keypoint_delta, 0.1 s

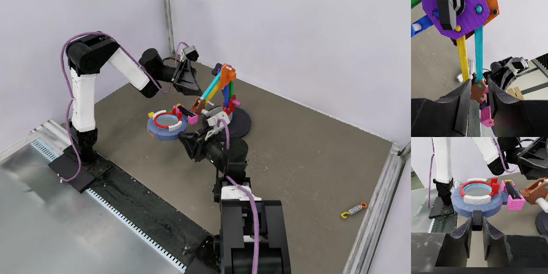R -60 565 532, -69 -12 72, 70 16 70, 16. L -28 551 735, 88 -13 -46, -31 -89 -34, 28. Camera 776, 0 73 68, 100 1 0

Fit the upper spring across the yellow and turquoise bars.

R500500500511503511489498489 L505498498500504499498496496
